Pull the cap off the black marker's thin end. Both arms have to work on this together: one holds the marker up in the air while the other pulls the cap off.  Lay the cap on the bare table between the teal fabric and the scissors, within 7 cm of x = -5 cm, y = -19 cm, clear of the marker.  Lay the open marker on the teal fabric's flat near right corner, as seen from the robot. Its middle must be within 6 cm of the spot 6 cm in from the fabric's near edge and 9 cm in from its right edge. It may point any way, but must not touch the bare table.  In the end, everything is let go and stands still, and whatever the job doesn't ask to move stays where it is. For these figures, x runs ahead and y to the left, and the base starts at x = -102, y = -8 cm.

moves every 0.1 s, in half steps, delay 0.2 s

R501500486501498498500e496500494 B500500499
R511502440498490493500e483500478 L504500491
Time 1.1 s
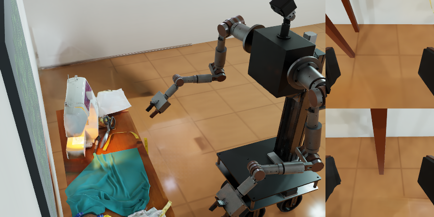C535 R476858751431566472465503593072e598815801 L561860540431568474465501594072e686814582 E500537

R521498390496482488500e468498462 L504502491
R532486345495472485500e451496443 L502502494
R545472312498462482500e438490427 L503502497
R559454291505456482500e423480415
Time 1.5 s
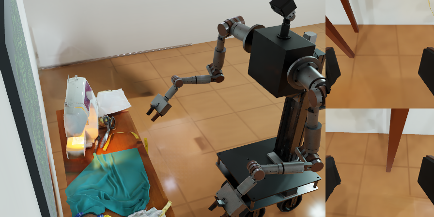C535 R481858732440571463453506588072e591814794 L560860541431567474466500594072e685814582 E500537

R573434288509450486500e415468408
R587418300514444491500e413456402
R593406324521442495500e412444400
R590398359529444503500e414430401
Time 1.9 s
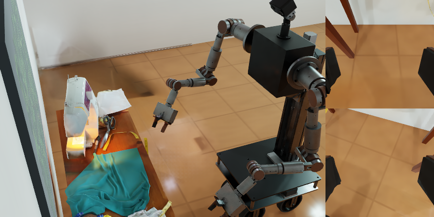C535 R497847689467581452425508566072e575807776 L560860541431567474466500594072e685814582 E500537

R583394395535446509500e417420404
R567396431539450515500e425412411
R548396463543458521500e433406419
R530400488544468525500e444404429
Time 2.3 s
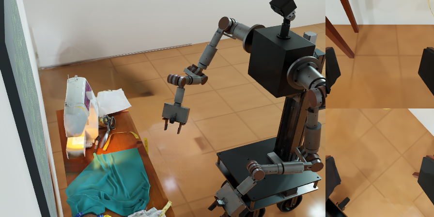C535 R517825666480593470404488526072e557789755 L560860541431567474466501594072e685814582 E500537

R514406503541476528500e452408441
R501412513537482527500e463416451
R495424518529488524500e473430464
R494442515521494519500e482448474
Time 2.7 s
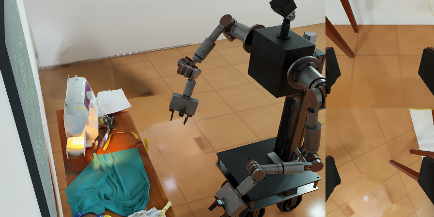C535 R520806669466594495406466503072e548773743 L560860541431567474466500594072e685814582 E500537

R497464507513496511500e491468484
R502486501505498504500e498488493
R501496498
hold
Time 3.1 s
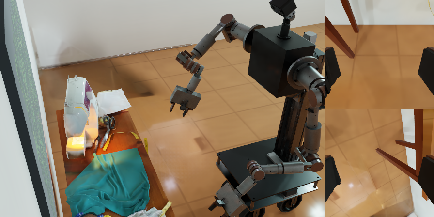C535 R519800671460591501409460497072e545766740 L560860541431567474466500594072e685814582 E500537

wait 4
L488492510502502501500e493500497
L460474538506510502500e473500492
L422448579511520504500e448498484
L396418619514530508500e425496478
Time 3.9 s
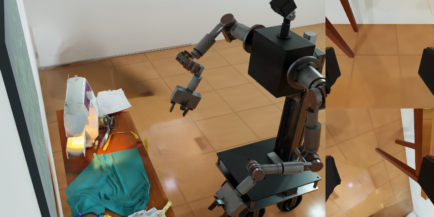C535 R519800670460591501409460497072e545765739 L555857547429568480470497595072e679813580 E500537

L386392651516542508500e408488473
L391370681514552508500e391480471
L414352700510560508500e385470470
L449348710504568506500e383460470
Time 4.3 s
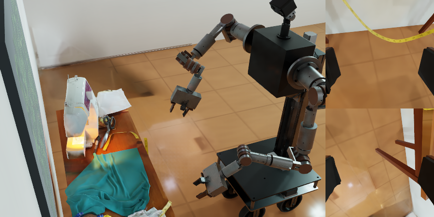C535 R519800670460591501409460497072e545765739 L535836577425566508499486599072e664811576 E500537

L485352704498574506500e383450470
L519364690492574505500e391444473
L548388658485570505500e404442476
L564410628483564504500e418442479
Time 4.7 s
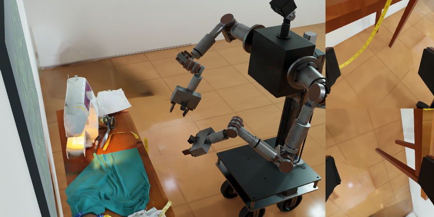C535 R519800670460591501409460497072e545765739 L532806621439564546551488585072e640801570 E500537

L565434592483554504500e434448483
L556458560486540503500e453460488
L531478531490522503500e475476492
L511492511497508501500e491492496
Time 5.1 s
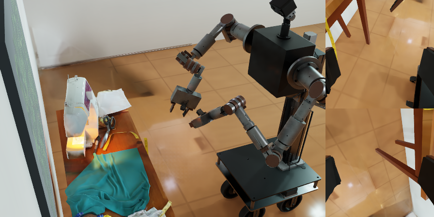C535 R519800670459591501409460497072e545765739 L546792642459570559582498558072e626792566 E500537

hold
hold
hold
hold
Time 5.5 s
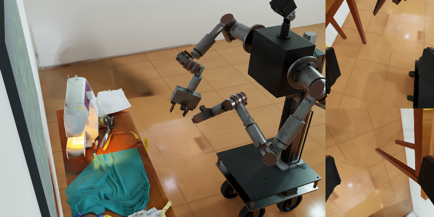C535 R519800670459591501409460497072e544765739 L547790644461570560584499555072e622789565 E500537

B505501500
B510502500
B514502500
B517503500
B518503500
B519503500
B519503500
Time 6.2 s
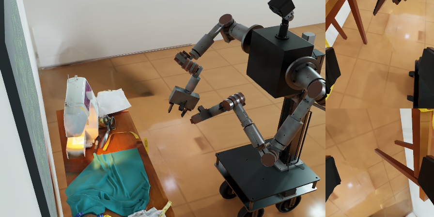C535 R516800668459591501409460497072e541765737 L544790642461570560584499555072e620789564 E500537

B519504500
B519504500
B519504500
B519503500
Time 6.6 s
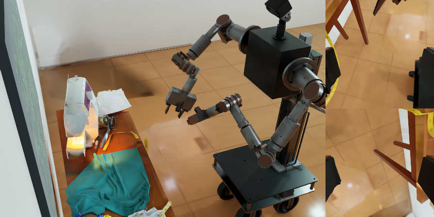C535 R512800666459591501409460497072e537765735 L540790640461570560584499555072e616789562 E500537

B519503500
B518503500
B518504500
B518504500
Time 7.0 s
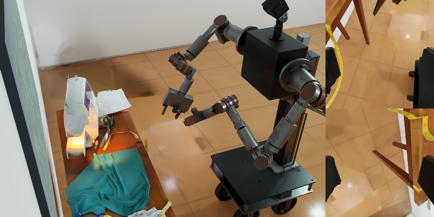C535 R507800663459591501409460497072e533765733 L535790637461570560584499555072e611789559 E500537

B519504500
B519503500
B519503500
B519503500
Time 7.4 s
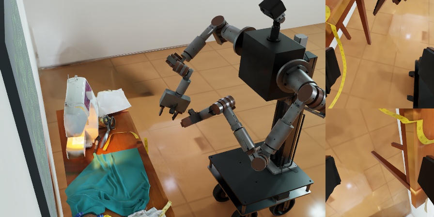C535 R503800661459591501409460497072e529765730 L531790635461570560584499555072e607789557 E500537

B519504500
B519504500
B519504500
B519504500
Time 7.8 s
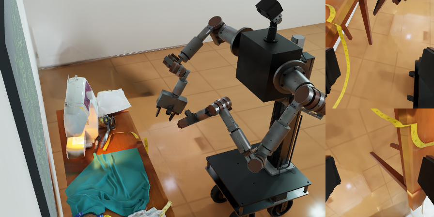C535 R498800658459591501409460497072e524765728 L526790632461570560584499555072e602789554 E500537

B518503500
B518503500
B518503500
B519504500
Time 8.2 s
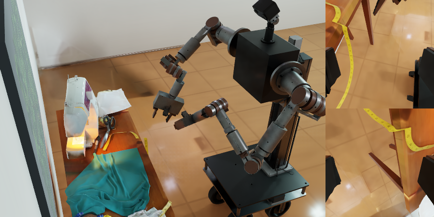C535 R494800656459591501409460497072e520765725 L522790630461570560584499555072e598789552 E500537

B519504500
B519504500
B519503500
B519503500
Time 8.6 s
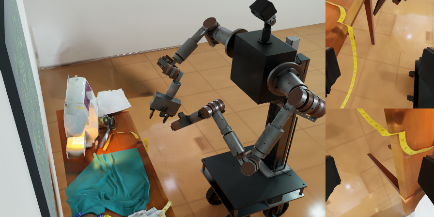C535 R490800654459591501409460497072e515765723 L518790628461570560584499555072e594789549 E500537

B519503500
B519504500
B519504500
B518504500
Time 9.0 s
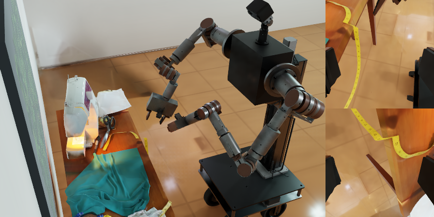C535 R486800652459591501409460497072e511765721 L514790626461570560584499555072e590789547 E500537

B518503500
B518503500
B519503500
B519504500
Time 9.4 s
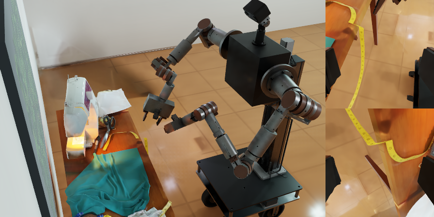C535 R482800649459591501409460497072e507765718 L510790623461570560584499555072e586789545 E500537

B519504500
B519504500
B519503500
B519503500
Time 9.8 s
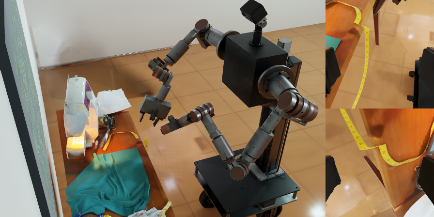C535 R477800647459591501409460497072e503765716 L506790621461570560584499555072e581789542 E500537

B519503500
B519504500
B518504500
B518504500
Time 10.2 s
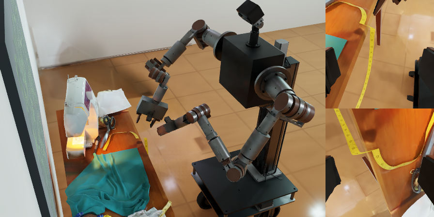C535 R473800644459591501409460497072e498765713 L501790618461570560584499555072e577789540 E500537

B518503500
B519503500
B519503499
B519504500
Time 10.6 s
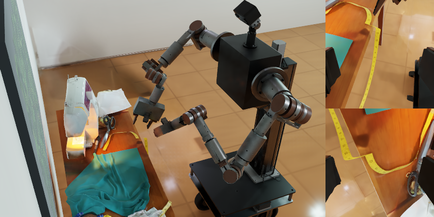C535 R469800642459591501409460497072e494765711 L497790616461570560584499555072e573789538 E500537

B519504500
B519504500
B519503500
B519503500
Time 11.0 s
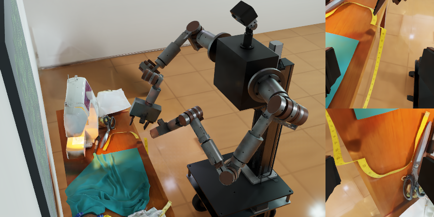C535 R465800640459591501409460497072e490765709 L493790614461570560584499555072e569789535 E500537

B519503500
B518504500
B518504500
B518504500
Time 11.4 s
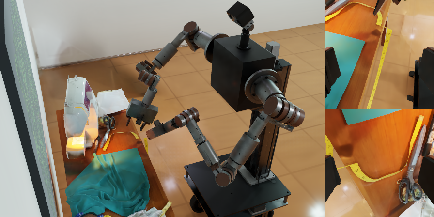C535 R460800637459591501409460497072e486765706 L488790611461570560584499555072e564789533 E500537

B519503500
B519503500
B519503500
B519504500
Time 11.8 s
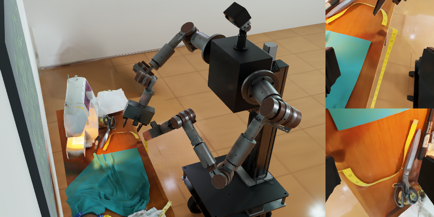C535 R456800635459591501409460497072e482765704 L484790609461570560584499555072e560789531 E500537

B519504500
B519504500
B519503500
B519503500
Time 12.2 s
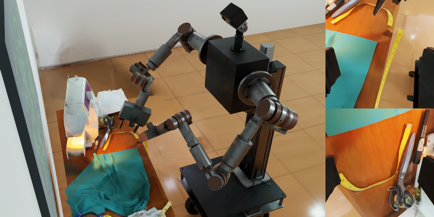C535 R451800632459591501409460497072e477765701 L479790606461570560584499555072e555789528 E500537

B518503500
B518504500
B518504500
B519504500
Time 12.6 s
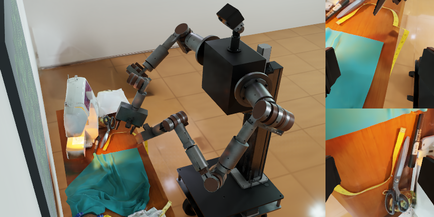C535 R447800630459591501409460497072e472765699 L475790604461570560584499555072e551789526 E500537

B519503500
B519503500
B519503500
B519504500
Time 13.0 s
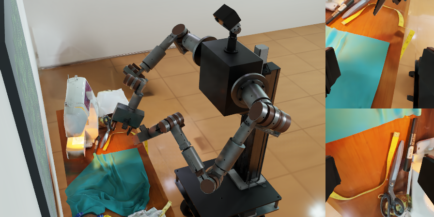C535 R443800628459591501409460497072e469765697 L471790602461570560584499555072e547789523 E500537

B519504500
B519504500
B519503500
B518503500
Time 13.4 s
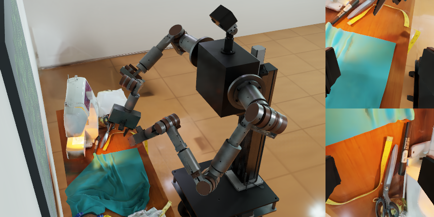C535 R438800625459591501409460497072e464765694 L466790599461570560584499555072e542789521 E500537

B514503500
B509502500
hold
hold
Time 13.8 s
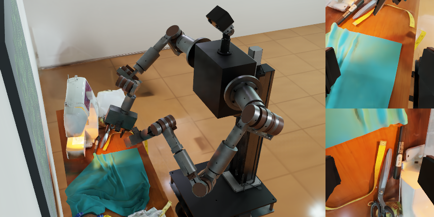C535 R435800623459591501409460497072e461765693 L463790597461570560584499555072e539789519 E500537

hold
hold
R488510498e499502502
R454534491499502497500e496500505
R419560492500506496500e493500508
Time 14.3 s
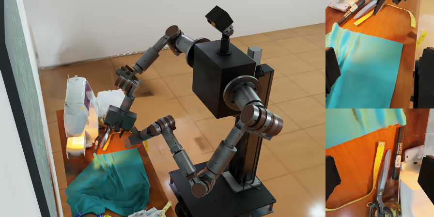C535 R434801623459591501409459497072e460765693 L463790597461570560584499555072e539789519 E500537

R407574503501506496500e490498509
R415572508501506496500e490498509
R444546511e493498506
R480518507e497502503
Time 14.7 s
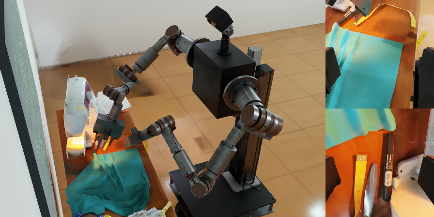C535 R415816622462593503407462500072e459765694 L463790597461570560584499555072e539789519 E500537

R497504503
hold
hold
hold
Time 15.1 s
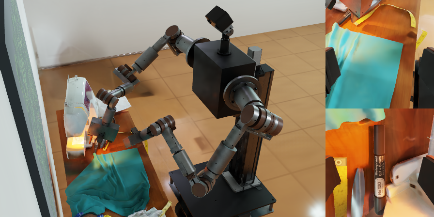C535 R413818623462593503407462501072e458765694 L463790597461570560584499555072e539789519 E500537

R498504499500500500460
R497506497500500500460
R497508497500500500475
R495510496500500500490
R494510498
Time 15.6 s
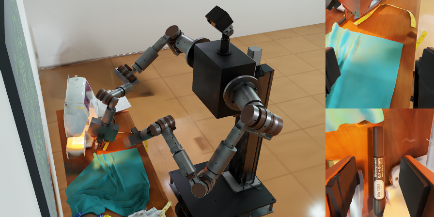C535 R412819622462593503407462501029e458765694 L463790597461570560584499555072e539789519 E500537

R496510499
R496510499
R496510499
R496510500
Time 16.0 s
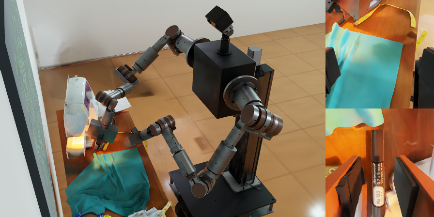C535 R411821622462593503407462501027e459765694 L463790597461570560584499555072e539789519 E500537

R497510501
R497508501
R497506501
R498506499
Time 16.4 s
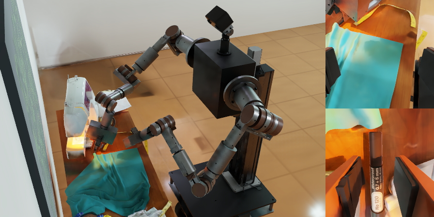C535 R410822622462592503408462501027e459765693 L463790597461570560584499555072e539789519 E500537

R498506499
R497506501
R497506501
hold
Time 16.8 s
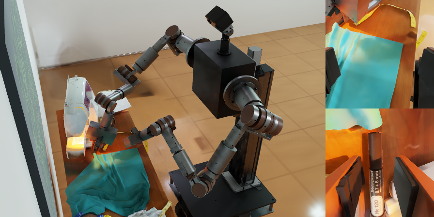C535 R410823621462592503408462501027e459765693 L463790597461570560584499555072e539789519 E500537

R500504500500500500492
R500504500500500500492
R497504501
R497506501
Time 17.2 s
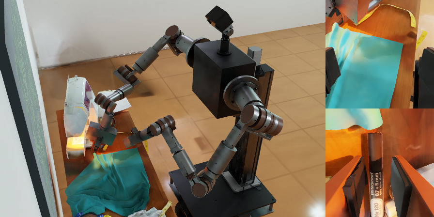C535 R409824622462592503408462501020e459765693 L463790597461570560584499555072e539789519 E500537

R498506499
R498506499
R500506500
R499504502
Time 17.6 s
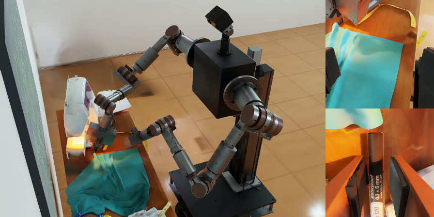C535 R409825622462592503408462501020e459765693 L463790597461570560584499555072e539789519 E500537

hold
R498502499500500500480
R500502500500500500480
R500500500500500500486
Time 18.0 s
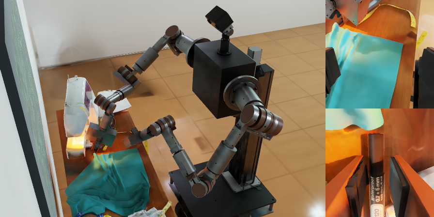C535 R409825621462592503408462501014e459765693 L463790597461570560584499555072e539789519 E500537

R500500500500500500486
R500500500500500500486
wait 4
R502494501
R502488501
R504484500
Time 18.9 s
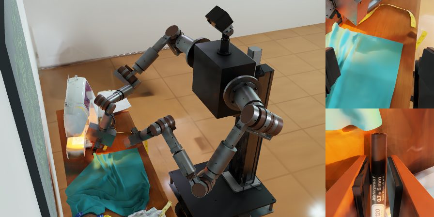C535 R409825622462592503408462501014e459765693 L463790597461570560584499555072e539789519 E500537

R511480500
R514482501
R516484502
R519486501
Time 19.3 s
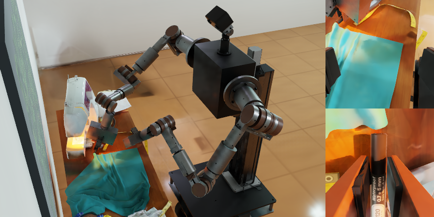C535 R412821621462593503407462501014e459766693 L463790597461570560584499555072e539789519 E500537

R522486500
R525488503496516499490
R525490503493532497490
R513494501496520499490
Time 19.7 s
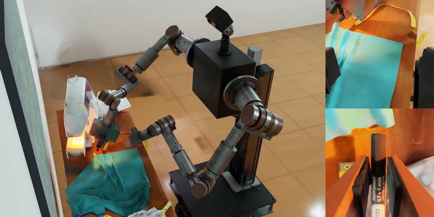C535 R416819623463593504408462506014e460766693 L463790597461570560584499555072e539789519 E500537

R515494499496518499490
R523490502494530498490
R523490500493534497490
R523490500493534497490
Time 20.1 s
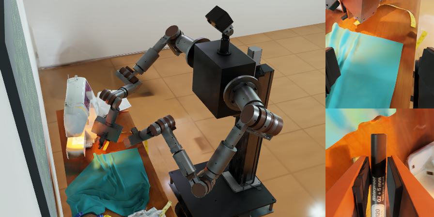C535 R420817623465593508410465527014e462766691 L463790597461570560584499555072e539789519 E500537

R525490501493534497490
R525490501493534497490
R523492500493534497490 L500502500500500500460
R523492500493534497490 L499502502500500500460
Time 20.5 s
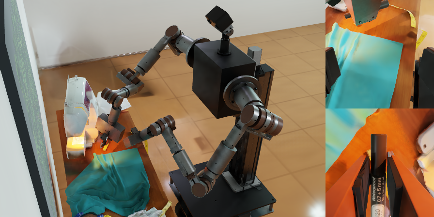C535 R425815624470595511421469552014e465766688 L463790597461570560584499555072e539789519 E500537

R523490502494534498490e503492493 L499502504498498499481
R521490502493534497490e500490494 L500502504
R519490501493534497490 L501502509500498500500
R519492501494534498490 L498504510
